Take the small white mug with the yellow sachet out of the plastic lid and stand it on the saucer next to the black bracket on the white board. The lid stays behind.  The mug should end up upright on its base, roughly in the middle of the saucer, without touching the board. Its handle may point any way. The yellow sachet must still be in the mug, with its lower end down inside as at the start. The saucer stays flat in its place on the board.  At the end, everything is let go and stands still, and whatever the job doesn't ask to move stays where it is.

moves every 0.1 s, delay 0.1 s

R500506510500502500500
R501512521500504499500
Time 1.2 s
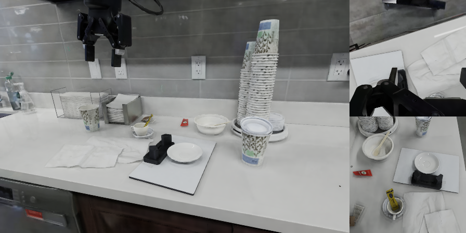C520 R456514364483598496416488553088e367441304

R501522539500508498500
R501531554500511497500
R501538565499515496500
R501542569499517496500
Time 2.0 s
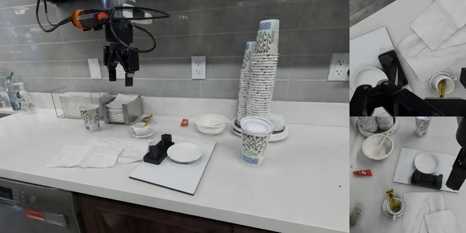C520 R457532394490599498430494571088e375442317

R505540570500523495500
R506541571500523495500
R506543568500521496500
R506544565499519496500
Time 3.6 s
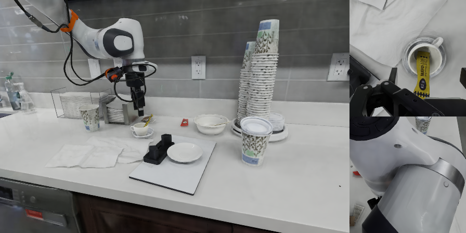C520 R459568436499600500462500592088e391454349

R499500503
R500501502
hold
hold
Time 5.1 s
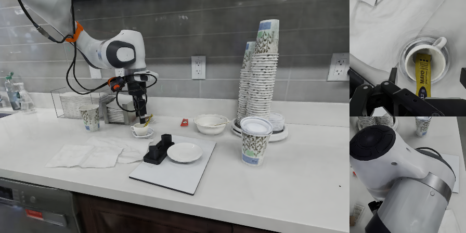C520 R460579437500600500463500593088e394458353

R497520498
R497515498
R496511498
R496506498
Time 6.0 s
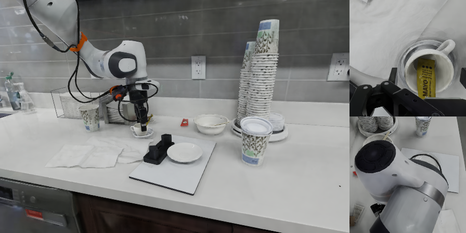C520 R460586437500600499463501593088e396461356

R497500497
R498499497
R499498498
R499497498
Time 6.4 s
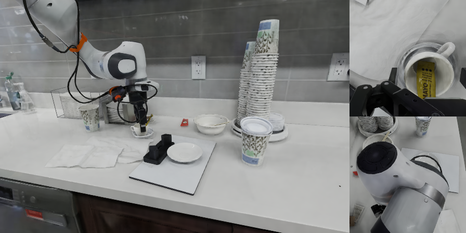C520 R459587437500600500464500593088e396461356

R499497498
R499497498
R500498499
hold
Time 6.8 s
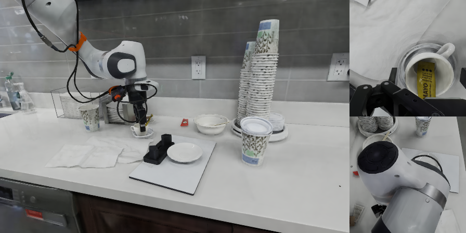C520 R459586437500600500463500593088e395460356

hold
hold
hold
hold
R500501500500501500460
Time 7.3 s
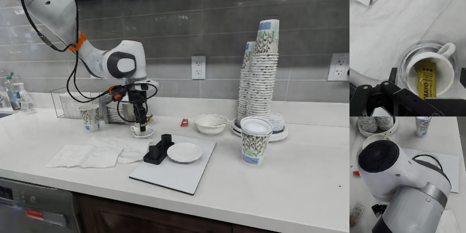C520 R459586437500600500463500593088e395460356

R500501500500501500460
R500501500500501500460
R500501500500500500460
R500501501500500500460
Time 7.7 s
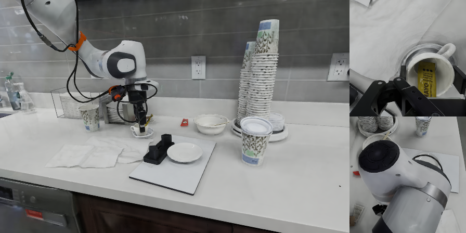C520 R459586437499600500463500593065e395460356

R500501501500500500460
R500501501500500500460
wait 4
R501493500
R501485500
R501470500
R501457500
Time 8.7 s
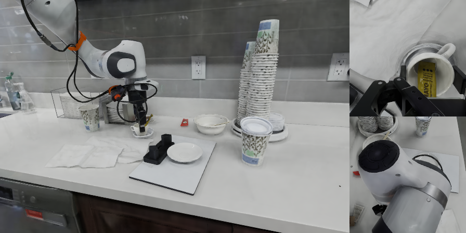C520 R459585437500600501463499593065e395459355

R508444491
R515437481498501500490
R529445465498502500490
R542456452
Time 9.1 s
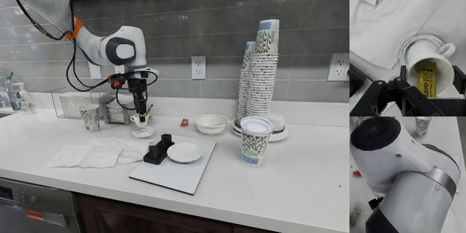C520 R461572436500600502464498593065e393456351

R550472442498501500490
R553484439497501500490
R552492439498502501490
R550495441
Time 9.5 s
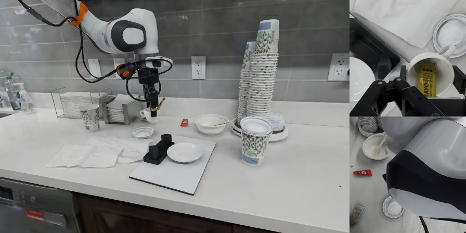C520 R479564419501600501467499594065e395453344

R547496445498501501490
R545498448
R541500456498501501490
R538503461
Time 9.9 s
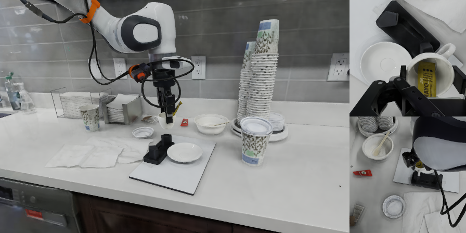C520 R491564404501600501469499595065e398453341

R534506469
R531508474
R524511482
R519512489
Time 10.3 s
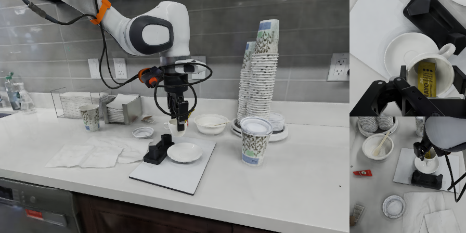C520 R500567393500600501470500595065e402455340

R514509495
R511504500
R510500502
R509497502
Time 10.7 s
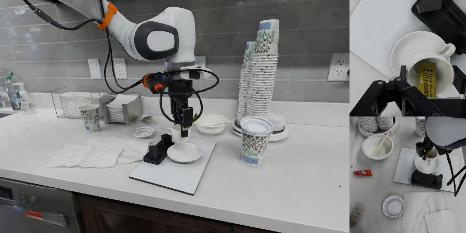C520 R502570391499600500470500595065e404456340

R509496501
R507497501
R504499500
hold
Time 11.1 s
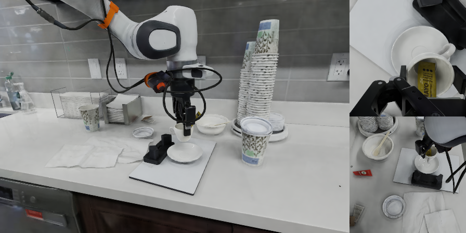C520 R504569391500600500469500595065e405457341

hold
R498500500
R498499500
R498499499
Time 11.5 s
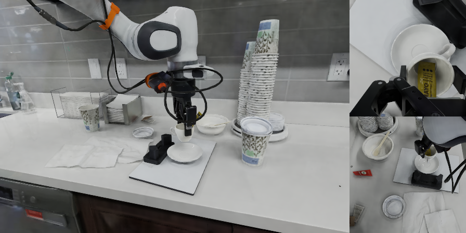C520 R504570391500600500469500595065e405457341

R498499498
R498499499
hold
hold
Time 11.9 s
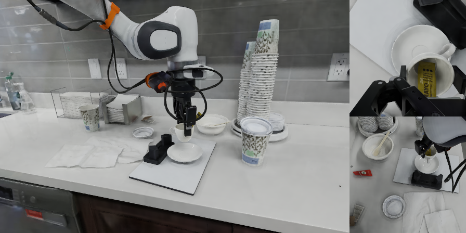C520 R504569391500600499469501595065e405457342

hold
R499508500
R500517500
R500525500
R501531500
R503531500
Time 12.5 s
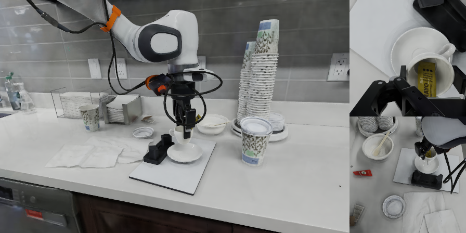C520 R503573391498600499469501595065e406458342

R503529501
R503524501
R503520501
R502515501
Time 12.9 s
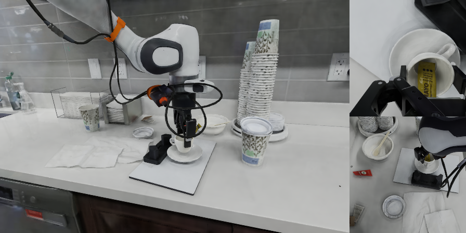C520 R504581391498600498469501595065e409461345

R502512501
R501509501
R501507501
R501505501
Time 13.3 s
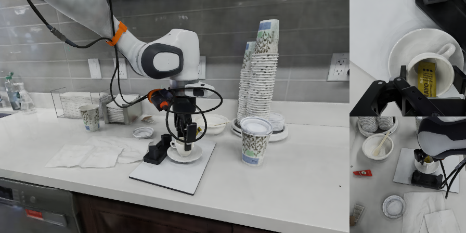C520 R504582391498600498469501595065e409462345

R501505501
R501504501
R500504501
R499503501
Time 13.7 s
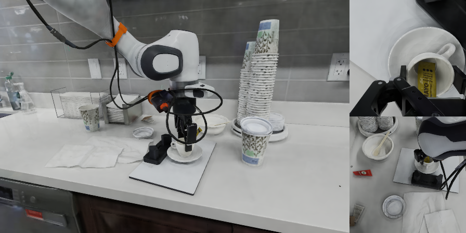C520 R505583391500600499469501595065e409462345

hold
hold
hold
hold
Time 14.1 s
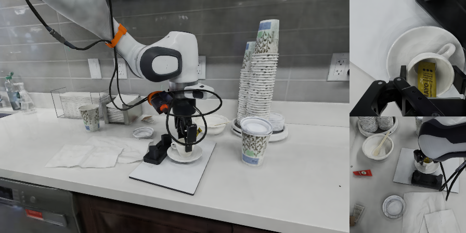C520 R505584391500600499469501595065e410462345

hold
hold
hold
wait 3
R499500499500500501524
